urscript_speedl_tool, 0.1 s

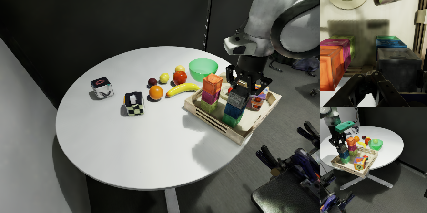R 251 402 431, 1 100 -1, 66 -1 -75, 48. Camera 554, -6 71 70, 100 8 0

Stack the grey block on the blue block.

speedl(in_tool([0.000, 0.000, 0.000, 0.00, 0.00, 0.00]), a=5)
rq_move(232)
